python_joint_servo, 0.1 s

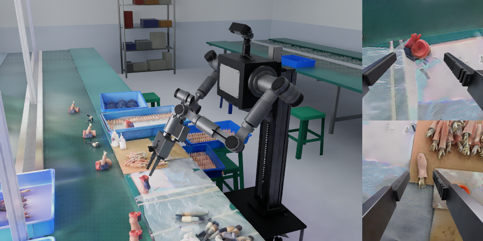R joints 140 -108 -129 -74 4 98 35, 442 -5 72, 49 8 -87, 17 -99 0, 37. L joints -129 -90 143 -86 -6 94 -45, 587 213 103, 49 5 -87, -10 -99 -11, 73. Camera 943 1614 869, -32 -88 -34, -94 34 0
right.servo_j([2.444, -1.888, -2.257, -1.298, 0.062, 1.717, 0.607])
right.gripper.move(0.037)
left.servo_j([-2.255, -1.571, 2.503, -1.501, -0.109, 1.640, -0.778])
left.gripper.move(0.073)

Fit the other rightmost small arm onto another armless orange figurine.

right.gripper.move(0.035)
left.servo_j([-2.257, -1.580, 2.508, -1.492, -0.098, 1.646, -0.792])
left.gripper.move(0.074)
